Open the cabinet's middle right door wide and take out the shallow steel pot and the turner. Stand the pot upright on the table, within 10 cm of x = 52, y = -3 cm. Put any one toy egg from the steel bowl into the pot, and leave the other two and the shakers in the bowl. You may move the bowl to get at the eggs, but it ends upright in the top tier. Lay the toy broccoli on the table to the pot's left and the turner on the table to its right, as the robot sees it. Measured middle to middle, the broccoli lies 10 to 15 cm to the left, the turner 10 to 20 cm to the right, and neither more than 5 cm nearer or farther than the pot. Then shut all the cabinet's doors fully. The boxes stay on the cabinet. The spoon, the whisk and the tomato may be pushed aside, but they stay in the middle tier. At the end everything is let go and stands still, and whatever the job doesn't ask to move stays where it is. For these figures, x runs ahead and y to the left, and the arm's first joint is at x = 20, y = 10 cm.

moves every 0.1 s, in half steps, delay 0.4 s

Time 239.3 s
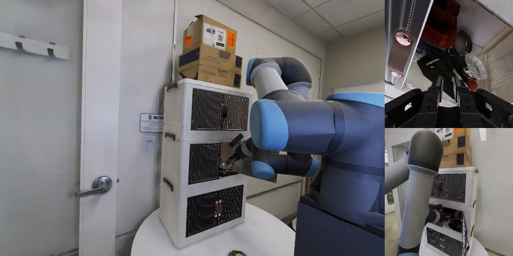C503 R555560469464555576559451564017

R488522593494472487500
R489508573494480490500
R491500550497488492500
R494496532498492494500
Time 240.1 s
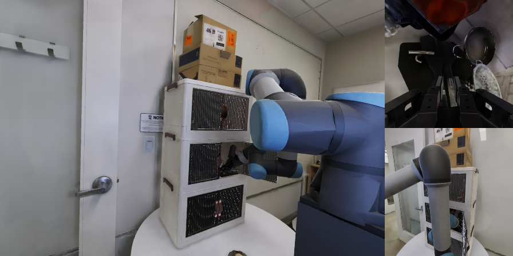C503 R552574492450560562530445578017

R499492503
R499494503
R498496501
hold
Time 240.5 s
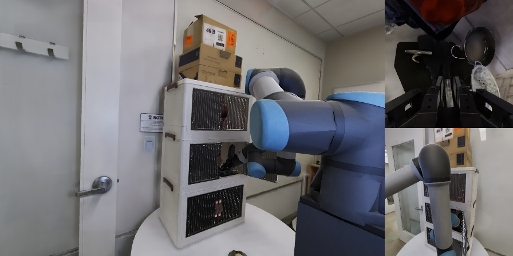C503 R552574493450561561528445578017

hold
hold
hold
R494504506
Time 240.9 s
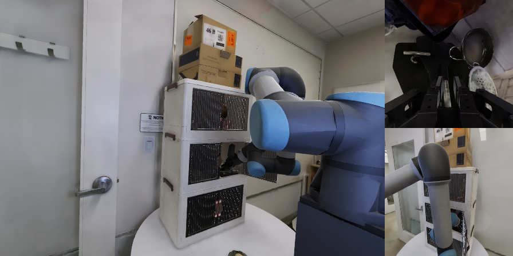C503 R552573494450561561528444578017

R486504511498500497500
R478508518497500492500
R473510524496500490500
R471516525495502489500
R471520525494504487500
R475524520495504489500
R479528516495506489500
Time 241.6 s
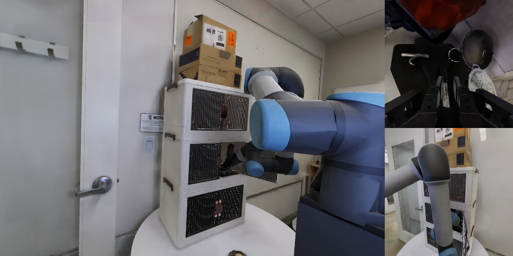C503 R550574495451562561527444578017

R486526500496504490500
R490522485496504490500
R496518472496504493500
R500514462496502493500
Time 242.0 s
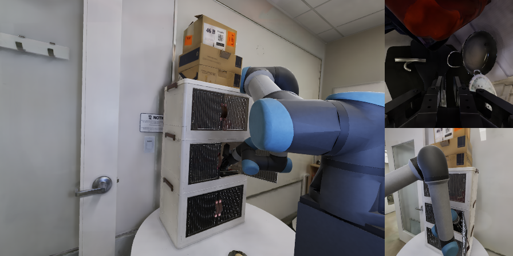C503 R547575498455565561525444579017

R502510461496502493500
R504506462497502495500
R504504472
R503502482
